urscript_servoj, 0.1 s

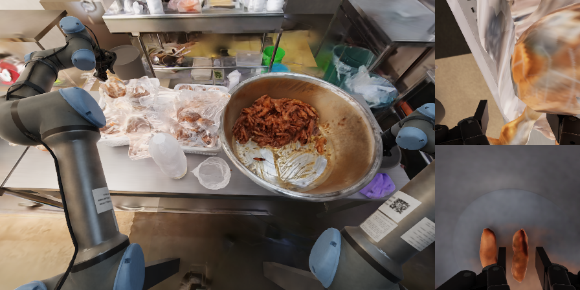R joints 46 -37 88 -140 -90 50, 585 -761 22, 0 1 -100, -100 9 1, 29. L joints -67 -159 -29 -66 91 122, 928 638 201, 25 12 -96, -96 18 -22, 56. Camera 132 4 825, 51 3 -86, 3 -100 -2
servoj([0.7966, -0.6476, 1.5294, -2.4488, -1.5674, 0.8773]) # right
rq_move(170) # right
servoj([-1.1676, -2.7805, -0.5075, -1.1455, 1.5833, 2.1345]) # left
rq_move(91) # left

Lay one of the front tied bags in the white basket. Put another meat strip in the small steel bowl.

servoj([0.7965, -0.6652, 1.5316, -2.4332, -1.5674, 0.8772]) # right
rq_move(168) # right
servoj([-1.1678, -2.7704, -0.5134, -1.1485, 1.5832, 2.1346]) # left
rq_move(89) # left
